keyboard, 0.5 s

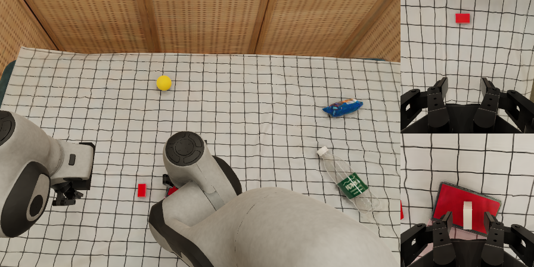R -25 808 165, 0 100 0, 100 0 2, 47. L -292 697 150, -1 100 0, 1 0 -100, 51. Camera 870, 0 93 37, 100 0 0

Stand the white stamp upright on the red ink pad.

R> d53 r72 s9 L> a1
